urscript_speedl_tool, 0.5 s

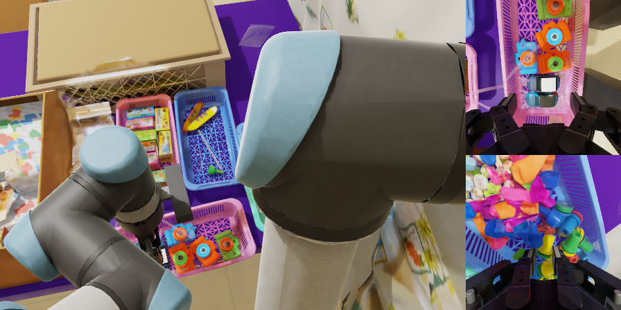R 201 776 533, 35 91 24, 30 -35 89, 21. L -148 709 274, 0 100 0, 28 0 -96, 69. Camera 806, 0 84 54, 100 0 0

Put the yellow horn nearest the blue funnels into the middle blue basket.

speedl(in_tool([0.015, 0.000, -0.116, 0.00, 0.00, 0.00]), a=5) # right
rq_move(239) # right
speedl(in_tool([0.000, 0.000, 0.000, 0.00, 0.00, 0.00]), a=5) # left
rq_move(49) # left
